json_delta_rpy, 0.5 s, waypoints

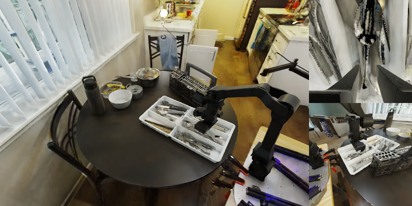R 280 -45 69, -3 1 -100, -9 -100 0, 21. Camera 124 561 733, 51 -58 -64, -76 -65 -2

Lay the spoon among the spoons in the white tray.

{"arm": {"position": {"x": 0.0, "y": 0.1, "z": -31.1}, "rotation": {"roll": 0.1, "pitch": 0.2, "yaw": 0.1}}}
